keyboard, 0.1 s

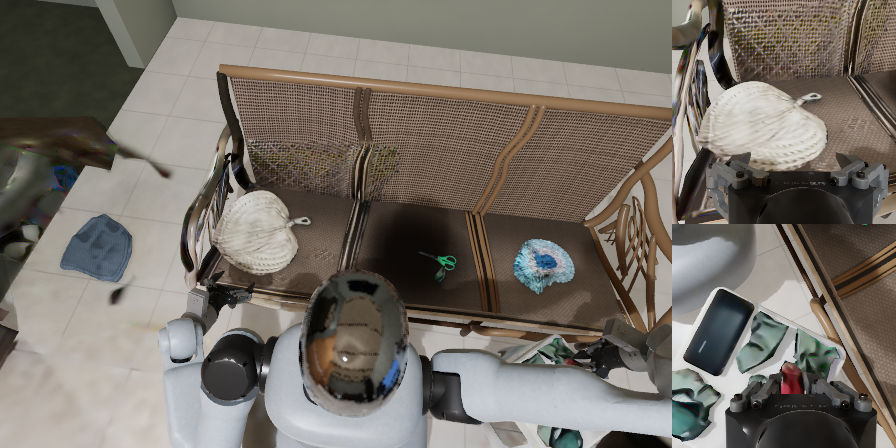R 634 1047 195, -12 99 9, 54 -1 84, 26. L -264 1132 457, 28 57 77, 94 -2 -33, 102. Camera 1285, 2 87 49, 100 -2 0

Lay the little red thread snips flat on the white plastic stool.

R> d13 f1 s21 e3 x21
